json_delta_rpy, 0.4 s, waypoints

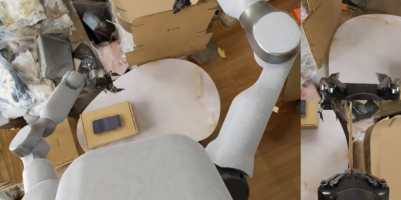R 651 -275 473, 6 24 -97, 100 3 7, 6. L 533 23 96, 7 -74 -67, -99 -10 2, 88. Camera 103 -52 1196, 25 -6 -97, -21 -98 0

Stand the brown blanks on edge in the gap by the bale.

{"right": {"position": {"x": 22.3, "y": -1.7, "z": -138.8}, "rotation": {"roll": -0.2, "pitch": 2.8, "yaw": -0.2}, "grip": 0.00}, "left": {"position": {"x": -0.1, "y": 0.0, "z": -0.1}}}
